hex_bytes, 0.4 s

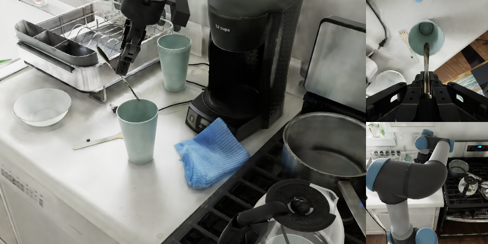R -117 442 761, -35 94 -2, 7 0 -100, 7. Camera 684, 0 61 79, 100 0 0

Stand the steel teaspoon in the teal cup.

92A7FB9F6800800800FE8
